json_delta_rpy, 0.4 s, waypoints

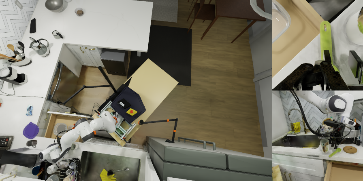R 525 -172 56, -31 9 -95, 13 99 5, 32. Camera -145 292 1781, -21 -19 -96, -68 74 0

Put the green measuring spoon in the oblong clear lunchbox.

{"arm": {"position": {"x": -4.1, "y": -10.7, "z": -47.0}, "rotation": {"roll": -2.5, "pitch": 2.0, "yaw": 0.8}}}
